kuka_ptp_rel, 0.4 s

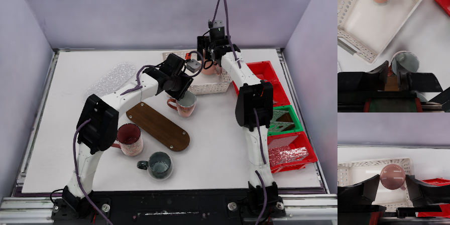R joints 12 140 127 -26 10 6, 631 -195 107, 78 -1 -62, 1 -100 2, 78. L joints -39 127 109 -32 4 4, 428 -51 99, 45 -45 -77, -70 -71 1, 26. Camera -173 2 946, 52 -1 -86, -1 -100 0

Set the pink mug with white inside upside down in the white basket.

R: PTP_REL {A1 0.00, A2 0.28, A3 -0.07, A4 0.29, A5 0.00, A6 -0.02}
R: GRIP(36.4)
L: GRIP(25.8)
